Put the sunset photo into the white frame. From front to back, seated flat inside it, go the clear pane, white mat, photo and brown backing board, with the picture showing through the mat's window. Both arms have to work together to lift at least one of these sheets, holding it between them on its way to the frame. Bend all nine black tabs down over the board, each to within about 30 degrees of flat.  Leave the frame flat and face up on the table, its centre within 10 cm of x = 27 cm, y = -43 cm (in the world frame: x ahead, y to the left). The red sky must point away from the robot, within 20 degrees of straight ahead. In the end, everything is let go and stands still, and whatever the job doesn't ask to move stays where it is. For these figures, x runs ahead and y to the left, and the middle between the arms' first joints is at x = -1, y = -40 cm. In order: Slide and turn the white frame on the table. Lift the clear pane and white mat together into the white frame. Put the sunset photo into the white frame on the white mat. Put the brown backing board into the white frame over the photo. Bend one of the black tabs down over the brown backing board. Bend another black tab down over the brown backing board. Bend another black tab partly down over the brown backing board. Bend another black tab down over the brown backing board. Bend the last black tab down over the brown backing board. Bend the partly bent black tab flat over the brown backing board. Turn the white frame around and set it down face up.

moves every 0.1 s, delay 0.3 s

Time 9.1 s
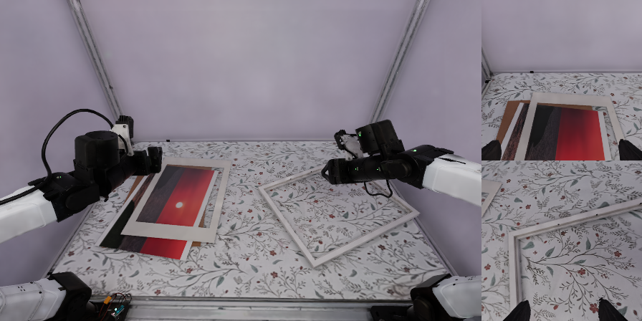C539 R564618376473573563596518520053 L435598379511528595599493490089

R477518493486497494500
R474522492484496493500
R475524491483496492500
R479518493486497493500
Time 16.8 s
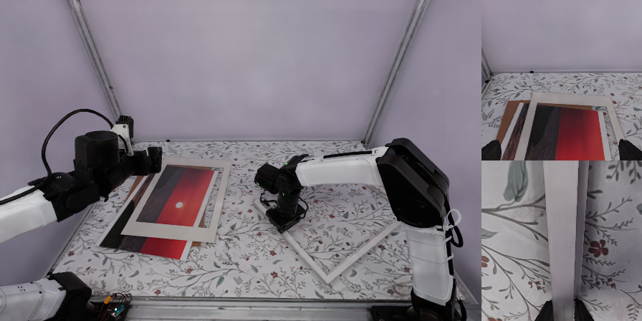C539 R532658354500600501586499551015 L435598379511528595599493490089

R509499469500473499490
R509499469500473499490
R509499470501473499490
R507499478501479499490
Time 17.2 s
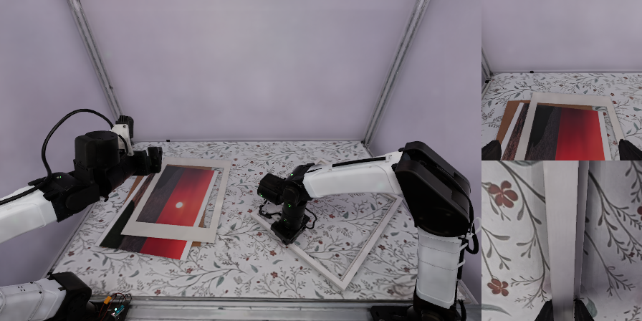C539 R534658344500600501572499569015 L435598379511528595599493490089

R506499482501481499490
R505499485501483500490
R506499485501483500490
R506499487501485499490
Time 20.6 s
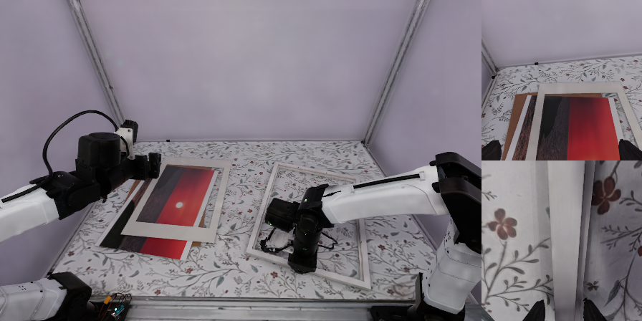C539 R541657326503600499535500594029 L432605379509539592599509487089

R470472527503480511500 L489513504488511525500
R467476528503476511500 L489515503487512524500
R465480527503474511500 L489516502486513524500
R464486526503473511500 L489516502486514523500
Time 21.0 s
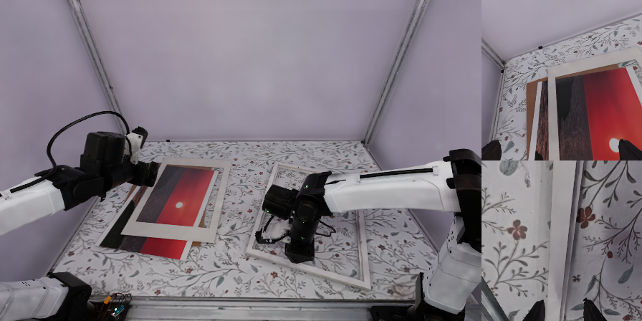C539 R535648332496600503524498597029 L427611380505552585593529477089

R464487526503473511500 L490515503485515522500
R463488527504473512500 L490516503485516521500
R461488528505472513500 L489516503484516520500
R461490528506472513500 L489517502484517520500
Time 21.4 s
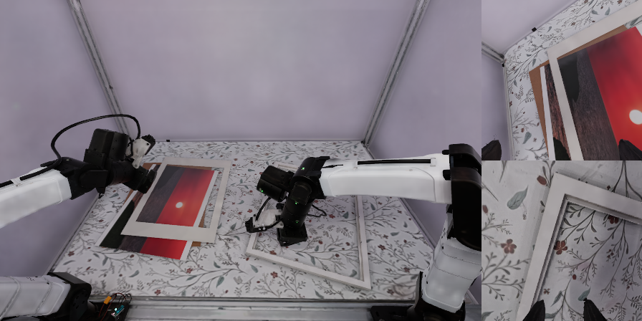C539 R529644339488599504503496600029 L423617380501563578584542465089

R458491529508472514500 L489518502483518519500
R457493530509473514500 L489518502483519517500
R456494531510473514500 L488518502482519516500
R456495531511473515500 L488518501482520515500
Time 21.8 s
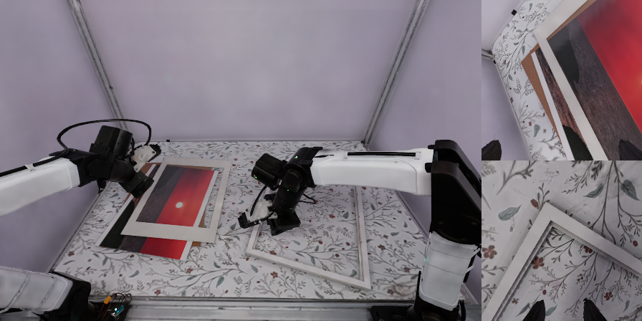C539 R522642347480598504478492597029 L419623381498575566569549447089

R456496532512474515500 L488518501482521514500
R456498532513474515500 L489519500481522512500
R455499533514474515500 L488520500480522511500
R455500533514474515500 L489520500480522509500
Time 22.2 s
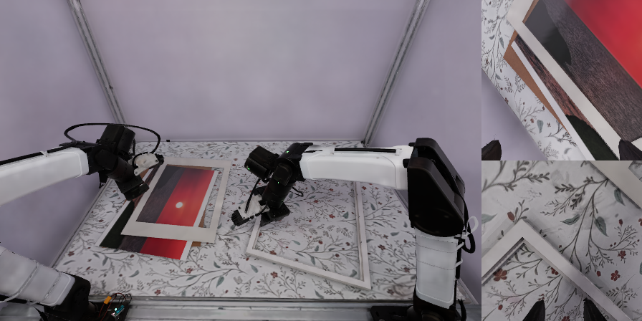C539 R513643355470595505453480586029 L414630383494586551550547427089

R455501533515474515500 L489521499480523507500
R456502533516475515500 L489521498479523505500
R455502533517475515500 L488521498479524504500
R457503532517476515500 L489521498479524502500
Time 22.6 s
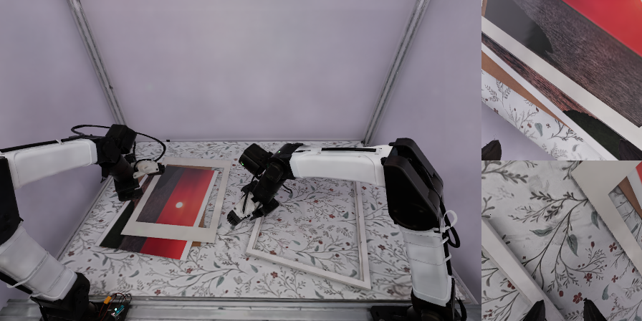C539 R505646363461592507436468569029 L409637385493593535532535412089

R459501530516478514500 L491519496481522500500
R464499526514482513500 L493514494483519499500
R468497523512485512500 L495511493485516498500
R470495520511487511500 L496507493487514498500
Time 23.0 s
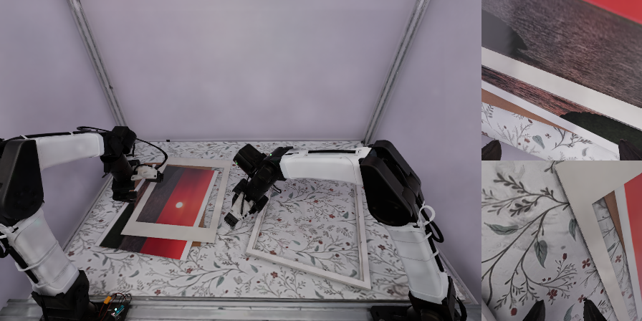C539 R498650370454588509426456551029 L405643387494598521515522404089

R473495518509489511500 L497506493489512497500
R475495517508491510500 L497505493490510497500
R478495515506493509500 L498504493491509497500
R480494514505495509500 L499501494492507498500
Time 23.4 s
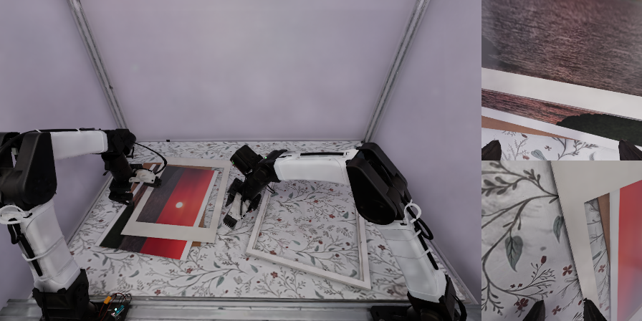C539 R492652375448585511421448533029 L402648388497599509501509400089

R480494513504495509500 L499501494492506498500
R481494513504495509500 L498502493492506498500
R481495514504495508500 L498502493492506497500
R483495512503496508500 L498501493493505497500
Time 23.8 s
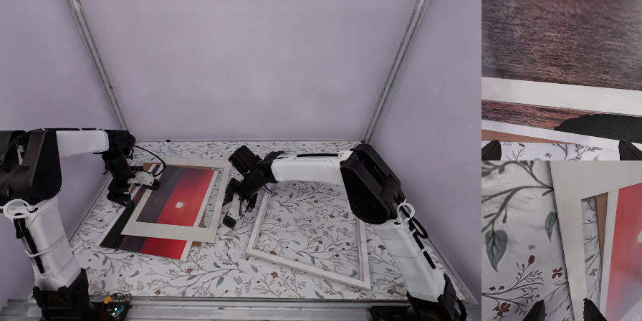C539 R490653377446583511421445526029 L401650389498600505495505400089

R484493510502498508500 L499499493494503498500
R486492508501499507500 L501497493495502498500
R486492508501499507500 L501497493495502498500
R487492508501499507500 L501497493495502498500
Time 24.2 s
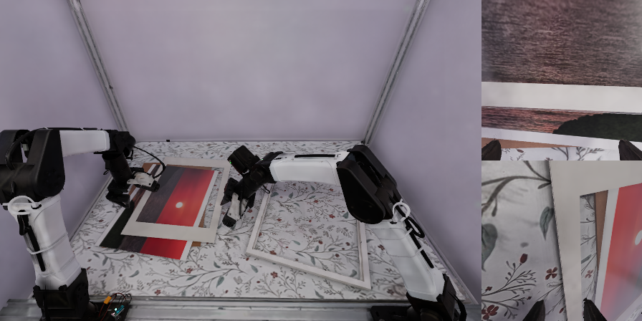C539 R488654378445583511420444522029 L401651389498600502491502400089

R487493507501499507500 L501497494496501498500
R489494507501500506500 L500499494496500499500
R493496504500500504500 L500500495
R496497503 L500501498
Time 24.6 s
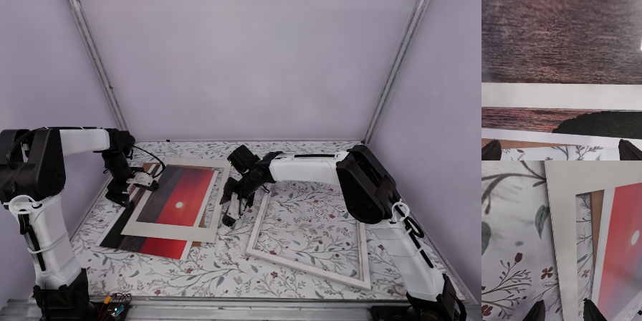C539 R487653379442581511422441520029 L401650388499600500490500401089

R498498501
hold
hold
R501502499
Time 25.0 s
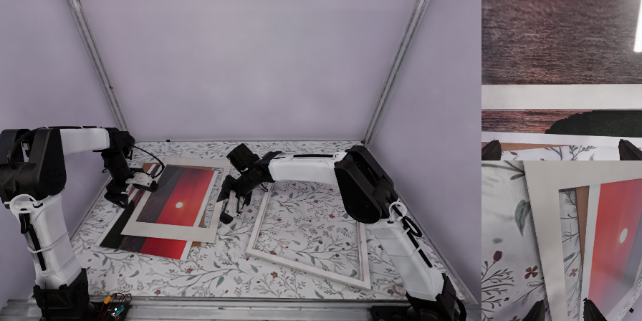C539 R485652381439578511424438519029 L401650387500600497490497401089

R501502499
R501502499
R501502499
R501502499
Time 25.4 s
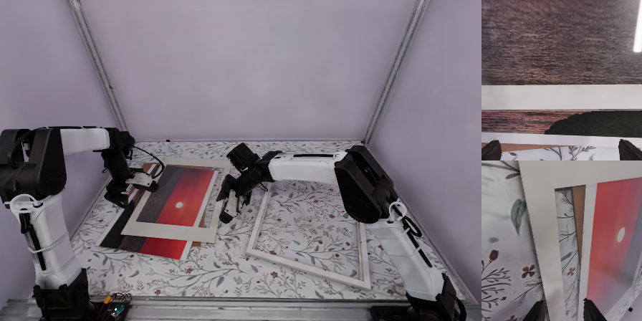C539 R485652381439578511424438520029 L401650387500600497490497401089

R501501499
R501502499
R501504500 L500502502
R500506501 L500504503
R499511502 L501509505
R498513502 L501512506502500500500
R497509502 L501511506
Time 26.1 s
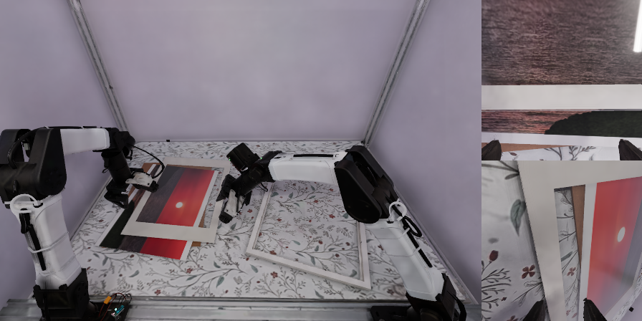C539 R485652381439578511424438520029 L401650387500600497490497401089

R497506503 L501510504
R497504503502499501500 L502511501
R498504503 L502512498
R498506502 L501514496
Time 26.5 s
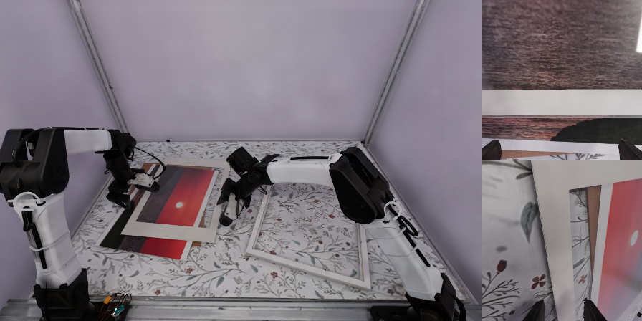C539 R485657381440580510423440521029 L401653389500600499490499401089

R499507501 L501515494
R499506501 L502515493
R500507501 L501514492
R501506500 L501511492
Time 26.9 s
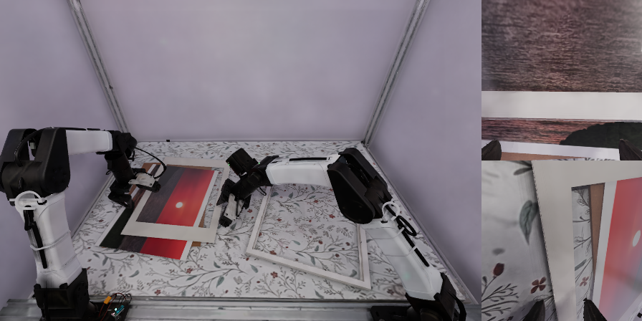C539 R484658381440579511424439521029 L401654391500600500490500401089

R501506499 L501509492
R502505499 L501508492
R502505499 L502508492
R502505499 L501507492
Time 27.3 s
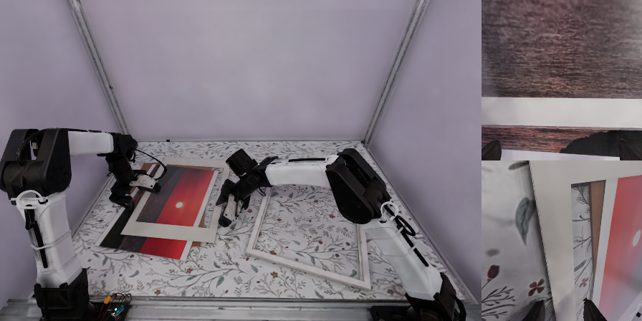C539 R484658382439579511424438520029 L401656391500600501490501401089

R502505498 L501504496
R502505498 L501502498
R502505498
R501502499
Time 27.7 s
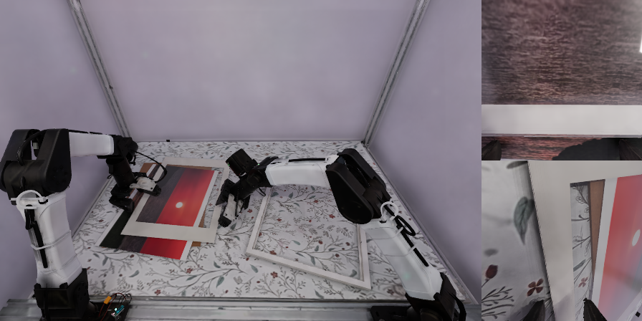C539 R483658382439578511424438520029 L401658389500600499490498401089

hold
R501501500
R501502500
R501503500
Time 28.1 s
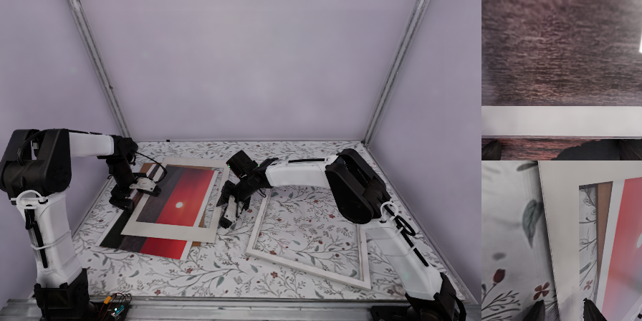C539 R484659381439579511424438520029 L401658389500600499490499401089

R501503499
R501503499
R501504499
R502504499
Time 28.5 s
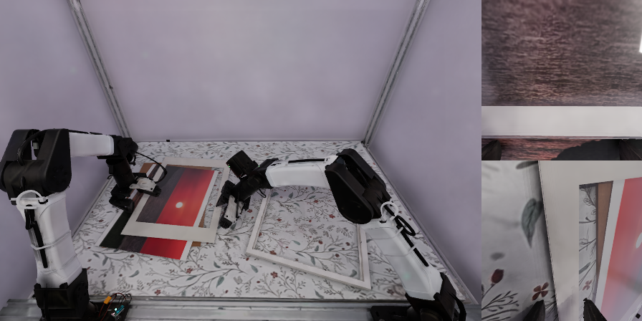C539 R484660382439578511424438519029 L401658389500600499490499401089

R502504499
R502503499
R502503499
R502504499
R502503499
R501503498
R501503498
R501503499
R502503500
R502503500
R502503499
R501503499 L500502500
R501503499 L500503500
R501503499 L500504500
R501503499 L500504500
R501503499 L500504500
R502503499 L500504500
R502503500 L500504500
R502503499 L500504500
R501503499 L500504500
R501502499 L500503500
R501502499 L500504500
R501502499 L500504500
R501502499 L500504500
R501502500 L500504500
R501502500 L500504500
L500504500
L500504500
L500504500
L500504500
L500503500
L500504500
L500504500
R499501500 L500504500
R497501500 L500503500
R492501501 L500504500
R488500502 L500504500
R486499502500501501500 L500504500
R486499499 L500503500
R488498497501501507500 L500503500
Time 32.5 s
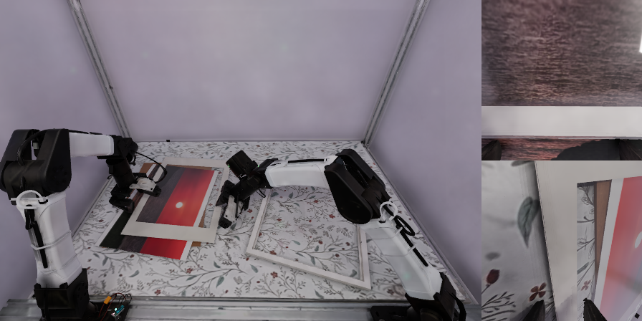C539 R482660383438578512424437519029 L401658389500600499490499401089

R489497496502500512500 L500504500
R491496494503500518500 L500504500
R492494494503499522500 L500503500
R490492494503499525500 L499504500
